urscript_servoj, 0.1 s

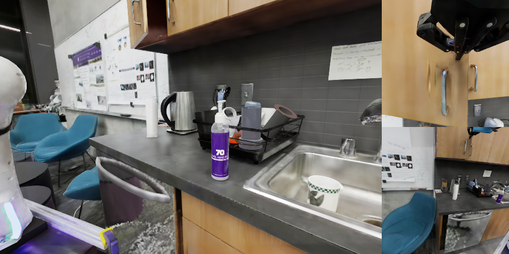R joints 9 -21 1 -100 -48 129 52, 590 -10 689, 80 -44 -41, -48 -88 0, 1. Camera -172 -570 240, 90 38 -19, 38 -92 -3
servoj([0.1622, -0.3726, 0.0186, -1.7471, -0.8394, 2.2598, 0.9074])
rq_move(252)

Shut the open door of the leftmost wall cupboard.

servoj([0.1580, -0.2265, -0.0405, -1.5967, -0.7738, 2.2992, 0.8265])
rq_move(250)
